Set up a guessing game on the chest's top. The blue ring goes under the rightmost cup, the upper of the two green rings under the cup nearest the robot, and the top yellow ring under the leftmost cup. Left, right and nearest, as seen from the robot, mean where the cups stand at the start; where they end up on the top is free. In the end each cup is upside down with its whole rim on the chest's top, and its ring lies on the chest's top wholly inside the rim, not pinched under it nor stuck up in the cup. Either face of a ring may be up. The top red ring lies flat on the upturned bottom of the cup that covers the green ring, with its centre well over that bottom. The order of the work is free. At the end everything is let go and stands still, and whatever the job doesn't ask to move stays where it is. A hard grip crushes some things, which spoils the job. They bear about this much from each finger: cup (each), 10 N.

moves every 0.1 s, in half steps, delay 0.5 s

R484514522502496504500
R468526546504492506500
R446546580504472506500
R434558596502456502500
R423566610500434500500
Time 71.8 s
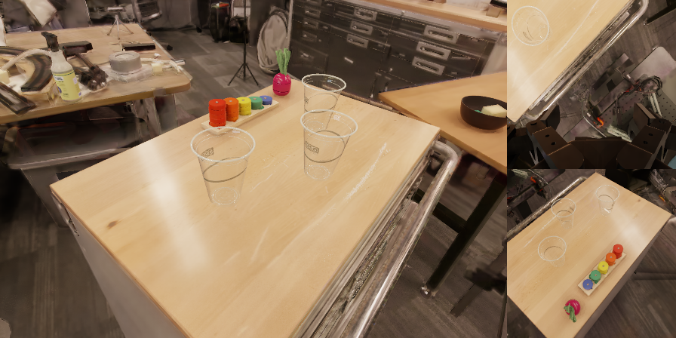C538 R576507331503600498600497509085

R421564610498426498500
R421560610498414498500
R422560608500412498500
R418560608500404500470
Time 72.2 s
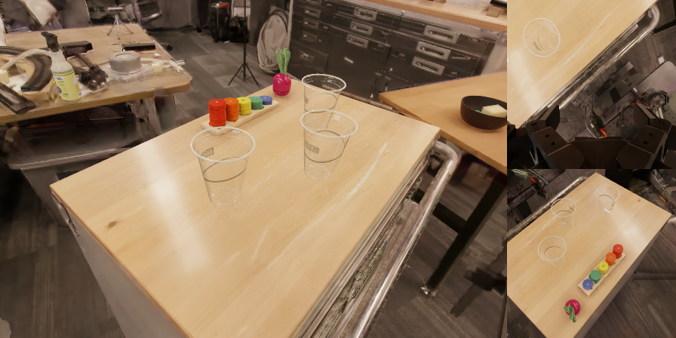C538 R570512340500600501598500519085

R416562606500398500470
R414562606498396500472
R416562604498396500487
R418562606498406500500
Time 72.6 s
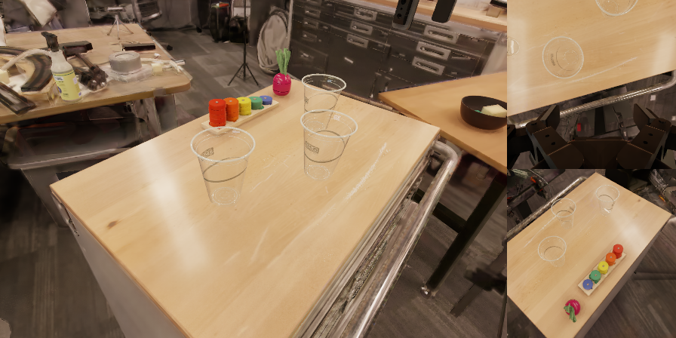C538 R556523361500600500578500562085

R420562606500414500500
R421564610500424500500
R423564610500428500500
R425568610500430498500
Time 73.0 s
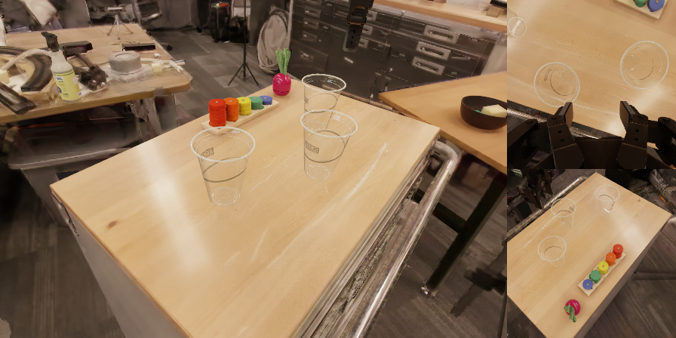C538 R541534380500600500526500596055

R428572608500430498500
R434582600498434498500
R440588594498438500500
R462580558498462500500
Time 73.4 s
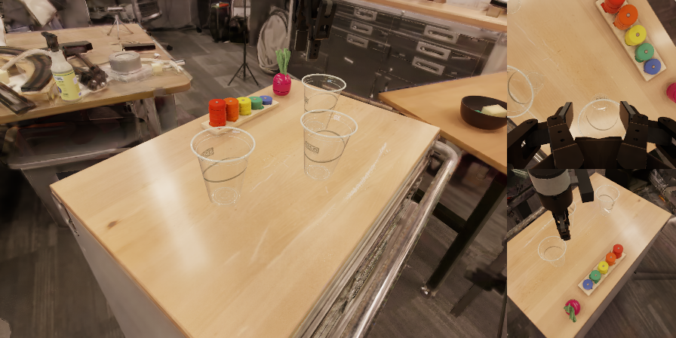C538 R526544401500600500473499596055

R480568528498480500500
R496540502
R498522500
R500506496
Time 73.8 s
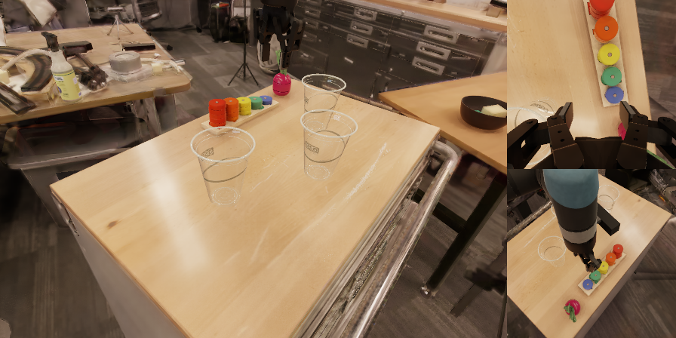C538 R514557421500600501436499577055

R500506496
R500504498
hold
hold
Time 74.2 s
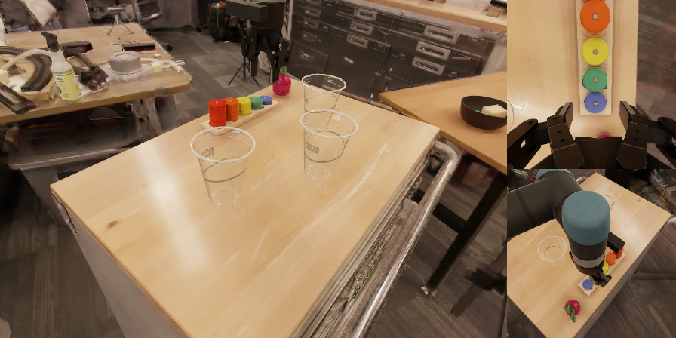C538 R510567426500600500426500568055

hold
hold
R504516502
R508530506
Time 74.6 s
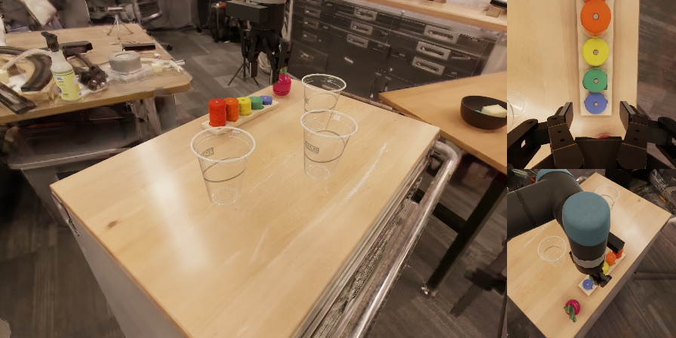C538 R510567426500600500426500567055

R512534512500502500500
R514528516
R512536514
R508548510
R506548506
R506538504
R504522502500502500460
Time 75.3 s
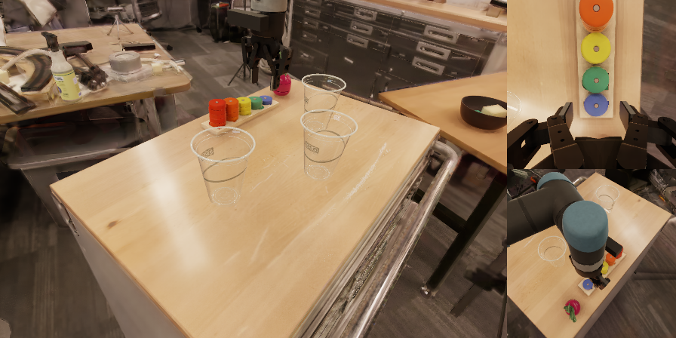C538 R511571427500600500426500568055

R504510502500502500460
R504502504500502500460
R504502504500502500462
R504502504500502500467
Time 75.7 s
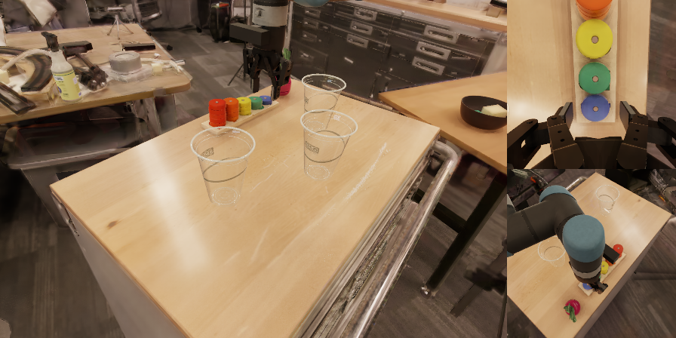C538 R511579429500600500426500568055

R504502502500502500467
R504502502500500500467
hold
hold
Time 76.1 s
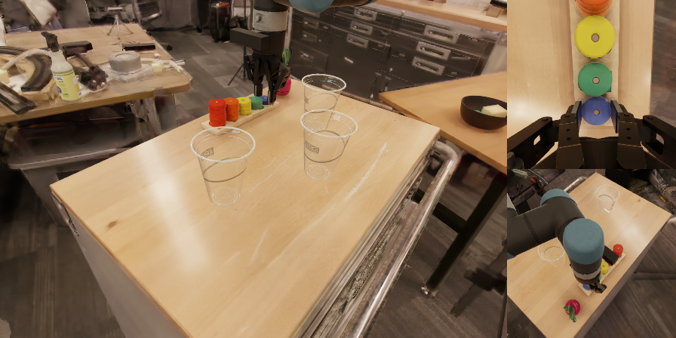C538 R512580429500600500427500568034

hold
hold
R502476500
R502452500
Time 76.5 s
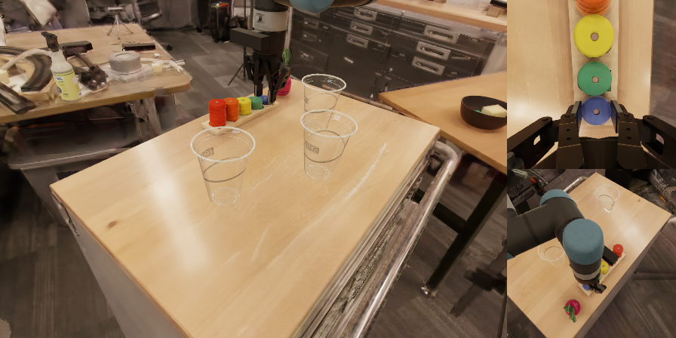C538 R512580429500600500427500568034

R510418500
R518402502
R554388498502498500490
R584388492
R614398485502494500490
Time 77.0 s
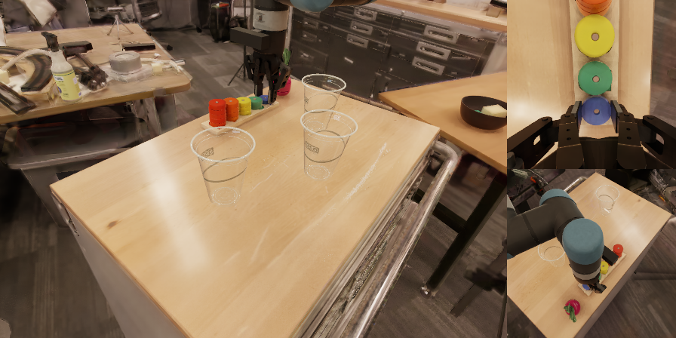C538 R512579429500600499427500568034

R620410481
R628430473502494500490
R632444467502494500490
R634476457502494500490
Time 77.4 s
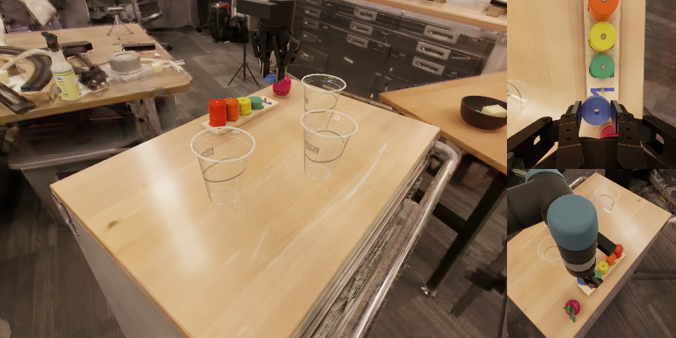C538 R518564428500600499427501568034

R630500449502494502490
R618534437502494502490
R606552432502492500490
R584574424502494500490
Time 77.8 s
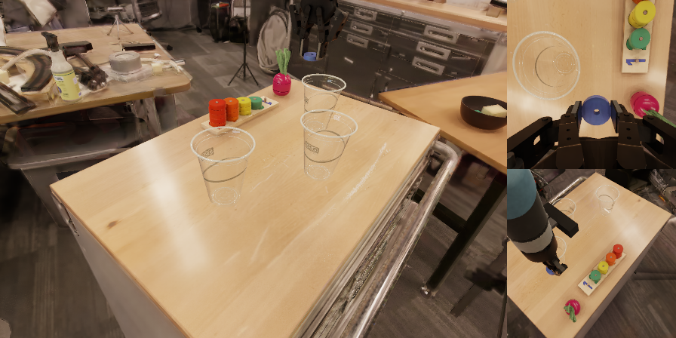C538 R540550424500600499425501566034

R570582420502494500490
R544590412502492500490
R526592408502490500490
R504580426502492500490
